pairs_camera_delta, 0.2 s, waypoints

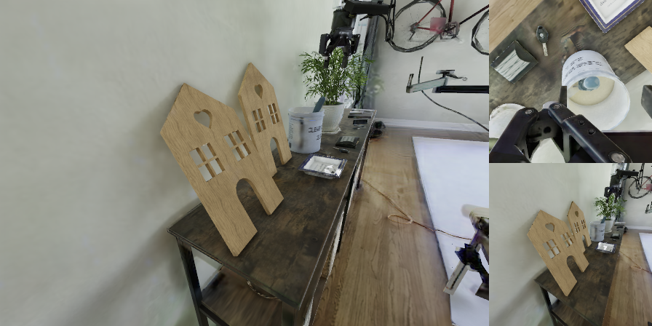R 327 -348 723, 0 87 49, -96 14 -24, 73. Camera 363, -6 -90 -42

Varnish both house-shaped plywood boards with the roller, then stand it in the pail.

position x=+5 y=+6 z=-8 rotation rx=+0.4 ry=-1.2 rz=+0.5 grip=+1
